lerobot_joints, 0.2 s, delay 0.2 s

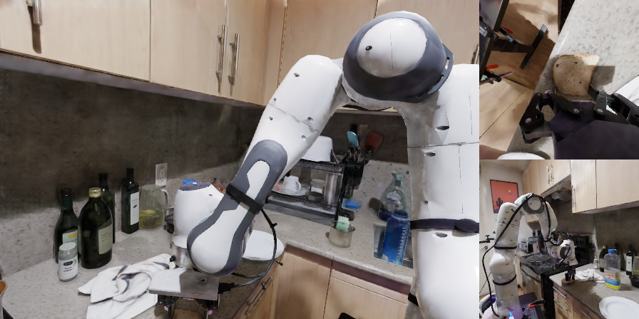R joints -3 13 14 -143 -11 156 75, 460 104 9, 0 0 -100, 82 57 0, 82. Camera 92 448 502, 58 -80 -17, -80 -60 8
{"j1.pos": -3.0, "j2.pos": 12.9, "j3.pos": 14.4, "j4.pos": -143.1, "j5.pos": -11.4, "j6.pos": 156.3, "j7.pos": 75.5, "grip.pos": 93}

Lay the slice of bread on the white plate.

{"j1.pos": -8.7, "j2.pos": 5.9, "j3.pos": 13.4, "j4.pos": -143.4, "j5.pos": -4.9, "j6.pos": 149.9, "j7.pos": 66.9, "grip.pos": 93}
